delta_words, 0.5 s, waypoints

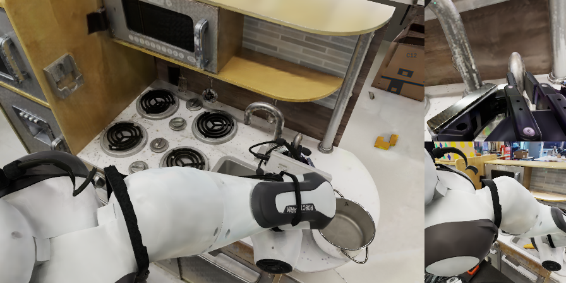R 212 698 578, 29 13 95, 93 21 -31, 17. Camera 832, 0 76 65, 100 0 0

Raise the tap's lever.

R right 1 tipaway 1 tipright 1 open 10
